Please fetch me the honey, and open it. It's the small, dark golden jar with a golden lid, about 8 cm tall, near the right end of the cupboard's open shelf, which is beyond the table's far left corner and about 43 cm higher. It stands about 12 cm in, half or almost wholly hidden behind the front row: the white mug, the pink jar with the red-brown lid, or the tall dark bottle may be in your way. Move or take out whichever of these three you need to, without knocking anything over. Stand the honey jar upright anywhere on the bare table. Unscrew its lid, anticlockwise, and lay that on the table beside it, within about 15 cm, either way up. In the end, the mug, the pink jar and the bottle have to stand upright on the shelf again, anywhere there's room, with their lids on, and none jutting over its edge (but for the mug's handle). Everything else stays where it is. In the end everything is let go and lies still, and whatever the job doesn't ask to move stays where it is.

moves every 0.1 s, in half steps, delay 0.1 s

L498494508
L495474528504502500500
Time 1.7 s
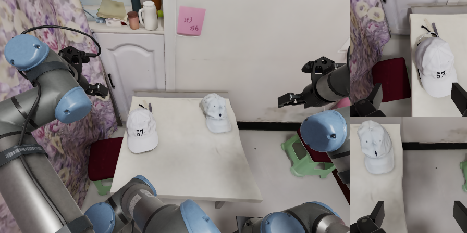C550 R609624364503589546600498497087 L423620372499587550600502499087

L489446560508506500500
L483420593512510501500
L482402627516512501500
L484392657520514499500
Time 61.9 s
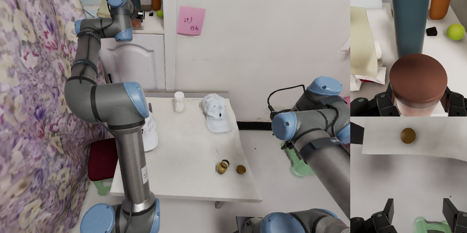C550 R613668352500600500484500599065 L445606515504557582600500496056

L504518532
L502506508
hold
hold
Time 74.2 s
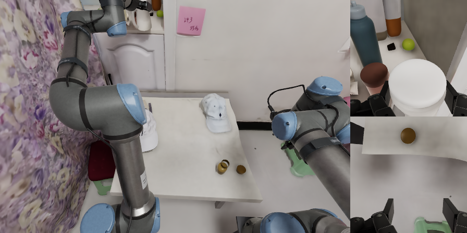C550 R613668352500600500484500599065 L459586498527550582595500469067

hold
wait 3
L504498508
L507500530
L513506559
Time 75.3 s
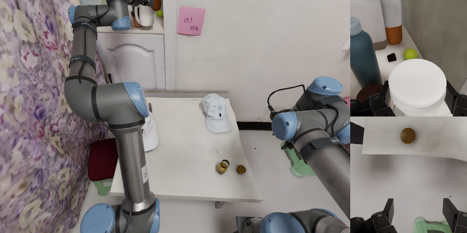C550 R613668352500600500484500599065 L462587513527549582595500468067

L529534555
L520526533
L511512515
L504506504
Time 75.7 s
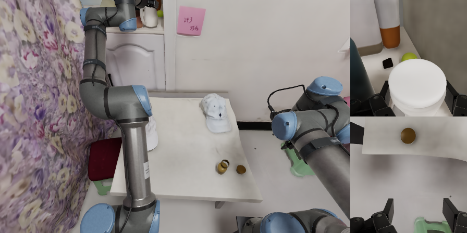C550 R613668352500600500484500599065 L466592522528550582595500468067

hold
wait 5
L500504500
L500508500
L500508498500500500514
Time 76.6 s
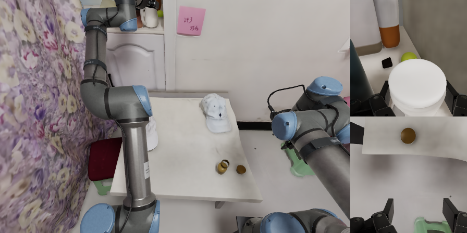C550 R613668352500600500484500599065 L466594522528550582595500468067

L500498496500500500514
L500496498500500500514
L500496498500500500509
hold
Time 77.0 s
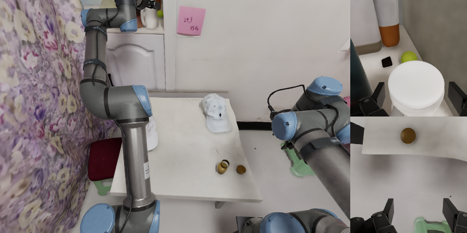C550 R613668352500600500484500599065 L466594522528550582595500468081

L500504500
hold
hold
hold
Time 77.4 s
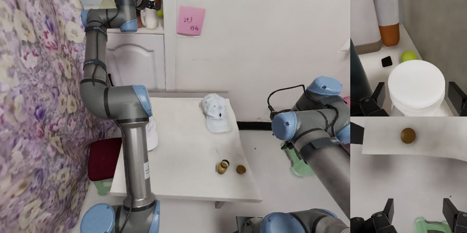C550 R613668352500600500484500599065 L466594522528550582595500468081

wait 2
L495488484
L489478469
L477456437
L468442418
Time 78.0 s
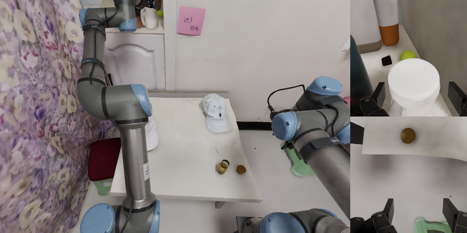C550 R613668352500600500484500599065 L466592518528550582595500468081

L465434404
L466432406
L472448425
L479462443
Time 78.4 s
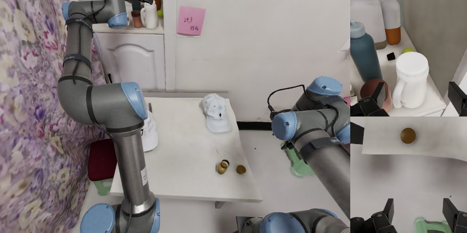C550 R613668352500600500484500599065 L460580502528550582595500468081

L487484473
L492494490
hold
hold
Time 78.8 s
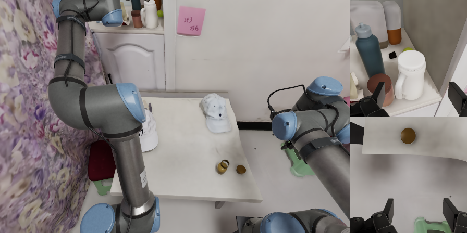C550 R613668352500600500484500599065 L458576497528550582595500468081

hold
hold
hold
hold
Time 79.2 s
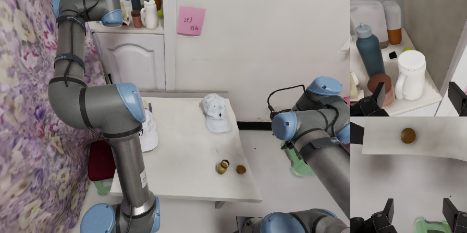C550 R613668352500600500484500599065 L458576497528550582595500468081

hold
hold
hold
hold
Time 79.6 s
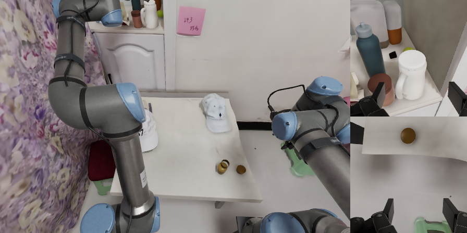C550 R613668352500600500484500599065 L458576497528550582595500468081

hold
hold
hold
hold
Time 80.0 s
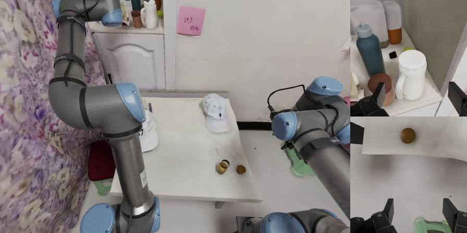C550 R613668352500600500484500599065 L458576497528550582595500468081

done
